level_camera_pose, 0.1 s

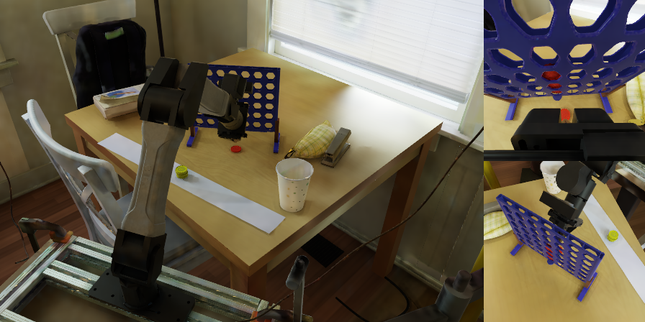R -18 676 1039, 13 65 75, 98 1 -18, 0. Camera 726, 0 59 81, 100 0 0
R495669510513565575598501482000

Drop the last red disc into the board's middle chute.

R495671509514567573598500481000
